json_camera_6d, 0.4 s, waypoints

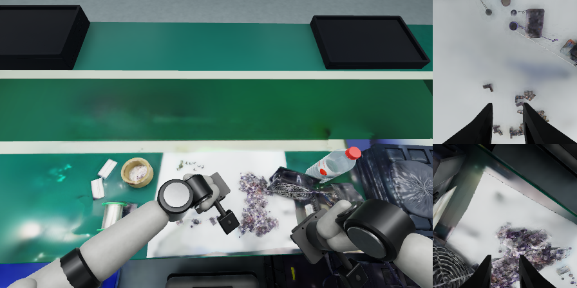R 214 229 498, -2 43 90, -82 51 -26, 22. L -23 162 595, -2 41 91, -82 52 -25, 24. Camera 666, 2 -43 -90
{"right": {"position": [0.214, 0.229, 0.498], "rotation": [0.569, 0.748, -0.342, -0.822, 0.506, -0.262], "gripper": 0.022}, "left": {"position": [-0.023, 0.162, 0.595], "rotation": [0.574, 0.751, -0.325, -0.818, 0.515, -0.254], "gripper": 0.024}}

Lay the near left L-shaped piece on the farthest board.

{"right": {"position": [0.214, 0.229, 0.499], "rotation": [0.570, 0.747, -0.342, -0.821, 0.510, -0.256], "gripper": 0.023}, "left": {"position": [-0.012, 0.145, 0.609], "rotation": [0.708, 0.648, -0.282, -0.706, 0.635, -0.314], "gripper": 0.024}}
